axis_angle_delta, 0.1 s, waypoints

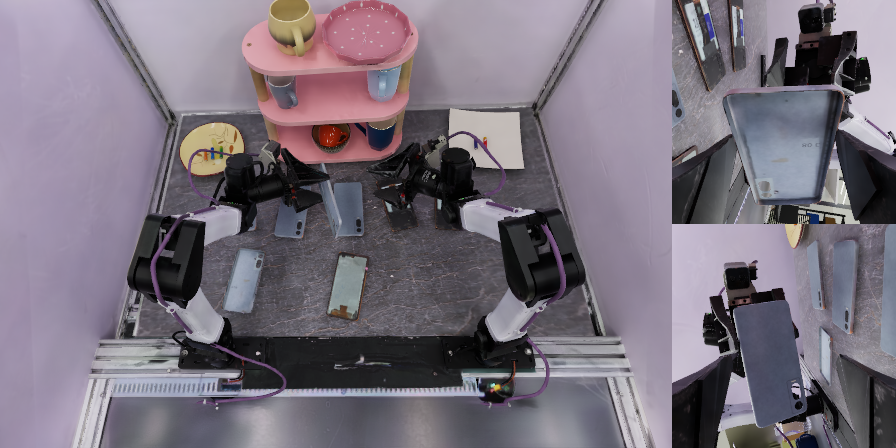R 369 -63 174, 50 83 -23, -13 -19 -97, 85. L 353 71 175, 40 -90 -18, 5 -18 98, 80. Camera -166 -2 989, 46 4 -89, 0 -100 -4

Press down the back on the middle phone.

right position: -1.6 -0.4 2.2; rotation: 0.77 -0.40 0.50 12.4; gripper: 8.5
left position: -0.6 -3.3 2.8; rotation: -0.64 -0.22 -0.74 12.6; gripper: 6.7
